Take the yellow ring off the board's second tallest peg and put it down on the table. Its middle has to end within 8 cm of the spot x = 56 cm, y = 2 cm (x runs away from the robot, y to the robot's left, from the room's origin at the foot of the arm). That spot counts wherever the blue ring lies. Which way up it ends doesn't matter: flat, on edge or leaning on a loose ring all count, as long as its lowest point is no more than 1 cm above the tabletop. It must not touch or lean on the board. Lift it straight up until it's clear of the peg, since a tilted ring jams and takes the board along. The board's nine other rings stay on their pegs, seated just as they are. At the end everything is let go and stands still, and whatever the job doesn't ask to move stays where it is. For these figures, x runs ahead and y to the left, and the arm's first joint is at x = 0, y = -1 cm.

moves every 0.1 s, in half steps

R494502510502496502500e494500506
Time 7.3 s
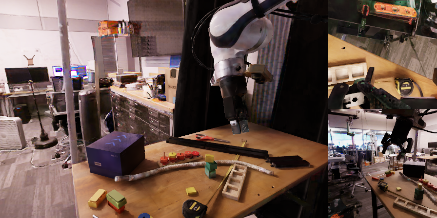C515 R558557379509591461440474425082e613461309

R479508539506488504500e477500521
R455518585512474508500e452504546
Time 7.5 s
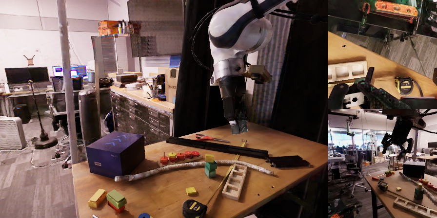C515 R556558381509592462442474423082e612461309

R427530634520458513500e423508579
R404544679524442515500e396520611
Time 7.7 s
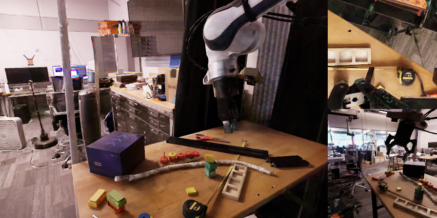C515 R551559389507595468452476416082e608461313

R385560710525430517500e377534636
R370578726527420517500e369554654
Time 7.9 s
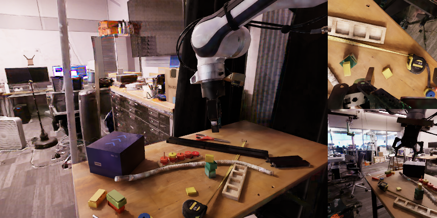C515 R543563402507597477468480407082e601463321

R404564671518440511500e400548623
R398572669518438509500e404562625
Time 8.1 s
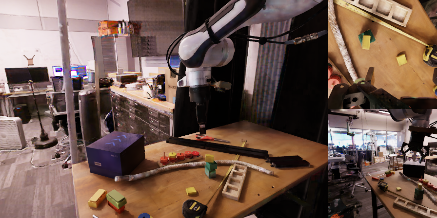C515 R536568412506598482481484403082e595465328

R392576668520432511500e412574623
R382582676524426515500e416586623
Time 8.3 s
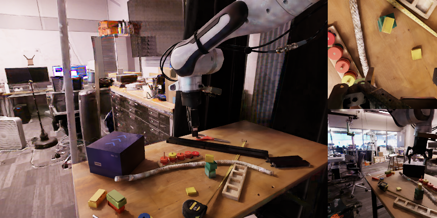C515 R527575425505599490501489401082e588471337

R386586664522430515500e424592619
R405580639518442511500e438588604
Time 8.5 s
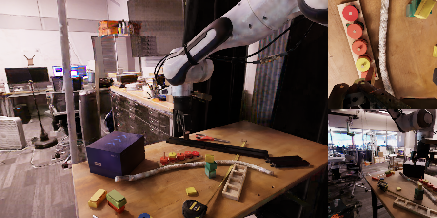C515 R519582435502600495519495402082e583476344

R432558604512458508500e457570579
R460528571508474504500e474546551
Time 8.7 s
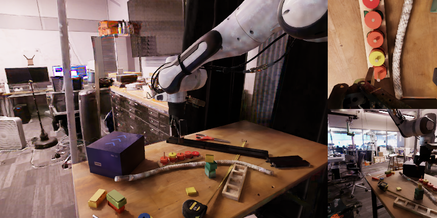C515 R515587440501600498527497404082e580480349

R478504545504486502500
R489490530504492500500
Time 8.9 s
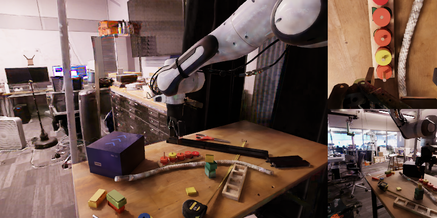C515 R513589444500600499531499405082e578483352

R493486522
R497490516
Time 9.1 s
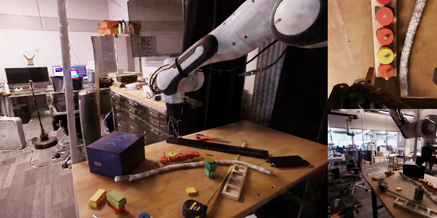C515 R512588444500600499532499405082e578483352

R500492514
R500496510
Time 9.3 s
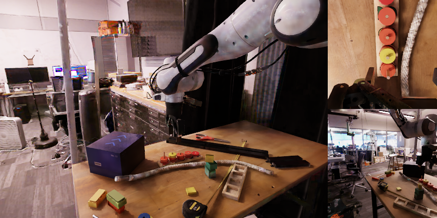C515 R512587445500600500533500405082e578483352

R502500506
hold
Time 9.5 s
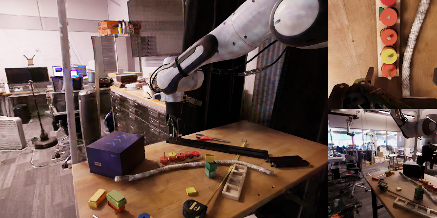C515 R512587446500600500533500406082e578483352

hold
hold
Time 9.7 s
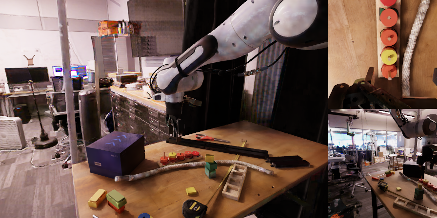C515 R512588446500600500533500406082e578484353

hold
hold
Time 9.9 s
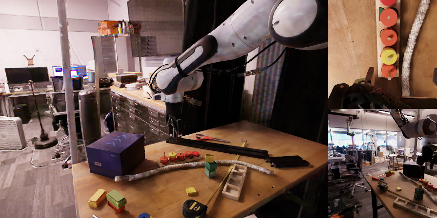C515 R512588446501600500533500406082e578484353

hold
hold
R496514506500500500474
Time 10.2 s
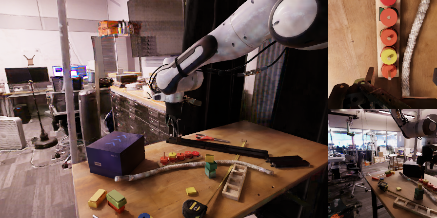C515 R512588446501600500533500406082e578484353

R492532514500498500474
R489554520500498502476
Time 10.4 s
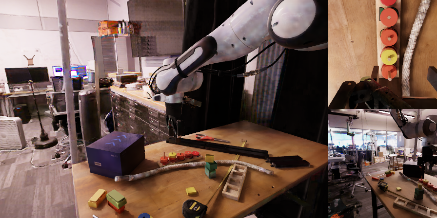C515 R512589446501600499534499406065e578485354

R487570524500496502486
R487560522
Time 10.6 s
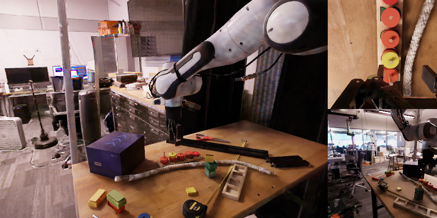C515 R512594447501600498534498406055e576487355

R487556520
R487548516
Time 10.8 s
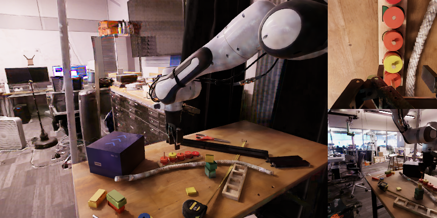C515 R512597447502600498535497406055e576489357

R488542514504498504500
R490534512504498504500
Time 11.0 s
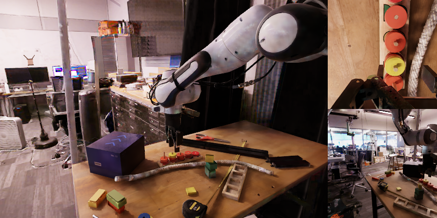C515 R511601448501600498535497406055e575490358

R490530512
R492526512
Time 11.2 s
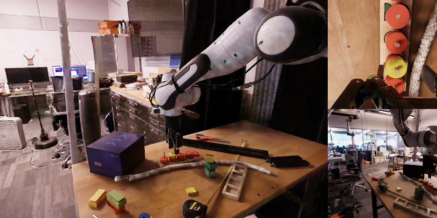C515 R511603448501600498536497407055e574491359

R492524512
R492524510
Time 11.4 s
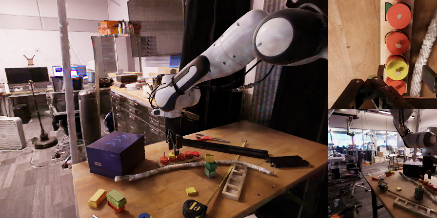C515 R511605448501600498536497407055e574492359

R494518510
R494518510
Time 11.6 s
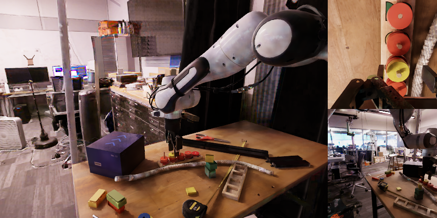C515 R511606448501600498536497407055e574492359

R494520510
R494516510
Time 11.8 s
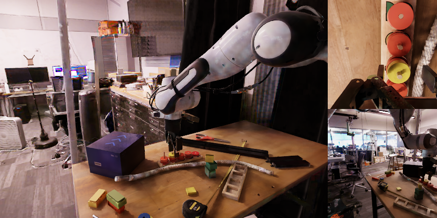C515 R511607448501600498536497407055e574493360

R494512508
R494508508
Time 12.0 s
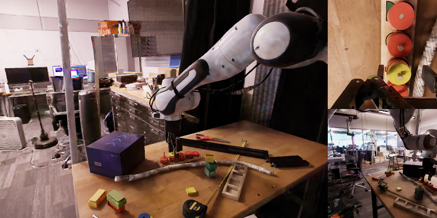C515 R511608448501600498536497407055e574493360

R494504508
R494502508
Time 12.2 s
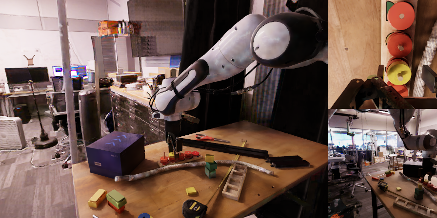C515 R511608448501600498536498407055e574493360

R494502508
R496502506
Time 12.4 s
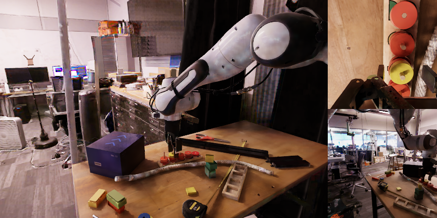C515 R510608449500600499536499407055e574493360

R498504502
hold
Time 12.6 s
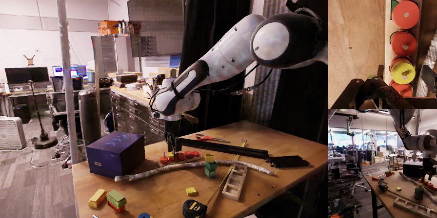C515 R510608449500600499536500407055e573493360

hold
hold
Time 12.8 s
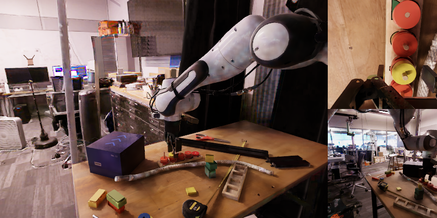C515 R510608450500600500536500407055e573494360

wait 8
R500496498
R500496498
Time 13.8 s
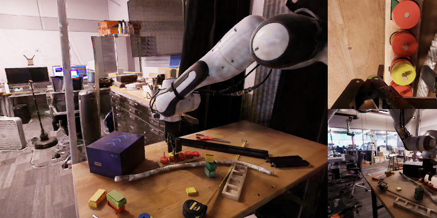C515 R510609449500600500536500407055e573494360

R500496498500500500460
R500496498500500500460
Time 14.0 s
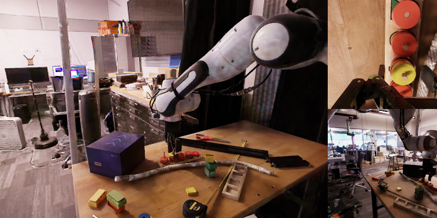C515 R510609449500600500536500407048e573494360

R500496498500500500460
R502496498500500500460
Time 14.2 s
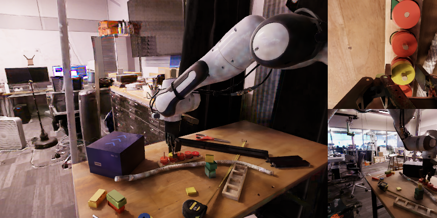C515 R510609449500600500536500407036e573494360

R502496498500500500465
R502498498500500500465
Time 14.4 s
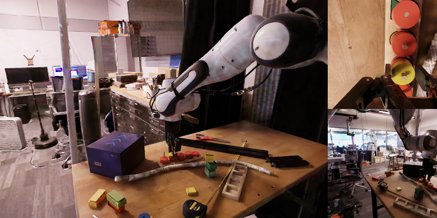C515 R510608449500600500536500407036e573493360

R502498498500500500465
R502500500
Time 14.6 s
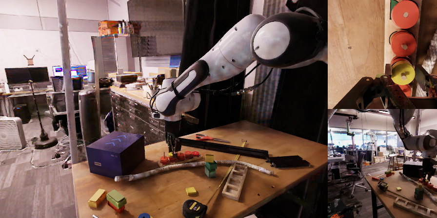C515 R510608449500600500536500407036e574493360

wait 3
R502494496498500498490
R504488492
R504478492
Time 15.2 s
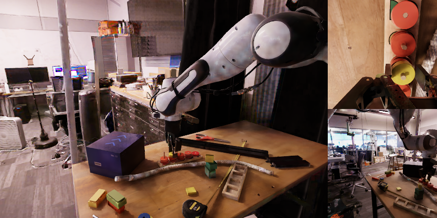C515 R510608449500600500536500407036e574493360

R506470492
R504462492
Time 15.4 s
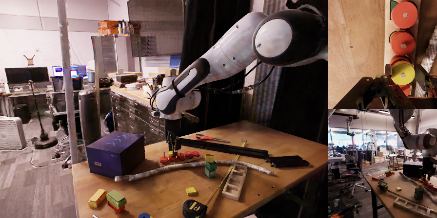C515 R510606449499600500536500407036e574492359

R504458492
R502452496
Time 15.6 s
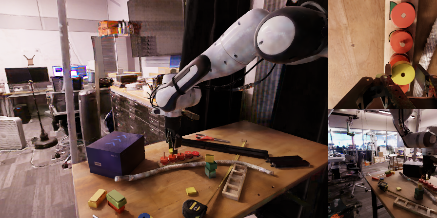C515 R510604449499600500536501407036e575491359

R500450500498500498490
R498462500
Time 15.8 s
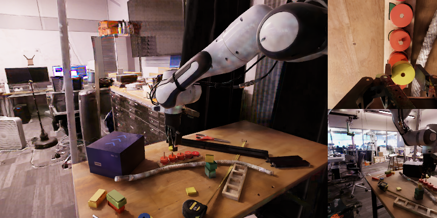C515 R510600449499600501536501407036e575490358

R498476500
R500490498
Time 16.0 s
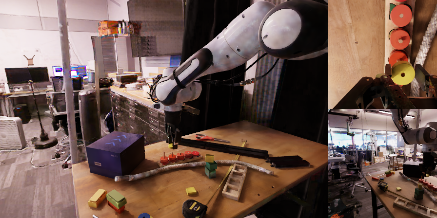C515 R510597449499600501536501407036e576489357

hold
hold
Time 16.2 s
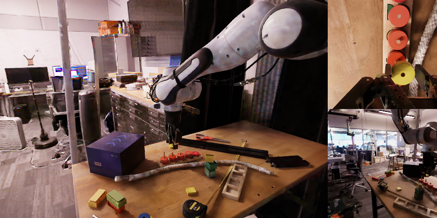C515 R511597449500600500536500407036e576488357

R496500504
R494500506
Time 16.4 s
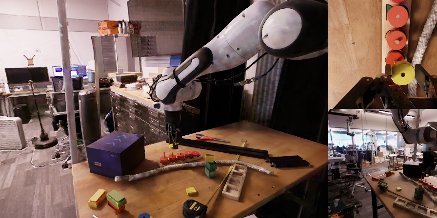C515 R511597449500600500536499407036e576488357

R494502506
R494504506
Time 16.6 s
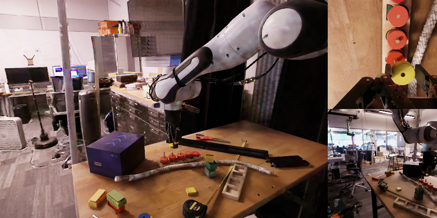C515 R511596449500600499536499407036e576488357

R496506504
R496506504
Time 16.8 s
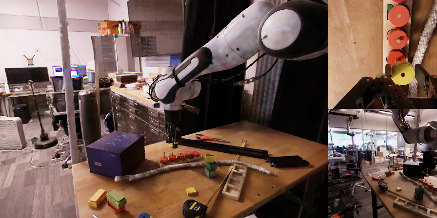C515 R511597449500600499536499407036e576489357

R498506502
hold
